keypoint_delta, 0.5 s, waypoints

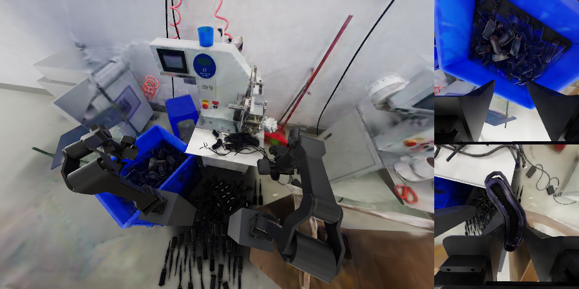R 261 550 203, 0 100 6, 100 0 0, 25. L -487 624 314, -13 98 16, -16 14 -98, 57. Camera 664, 0 84 54, 100 0 0

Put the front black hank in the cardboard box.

R627482380537501503479501480 L500500500499500496501499504
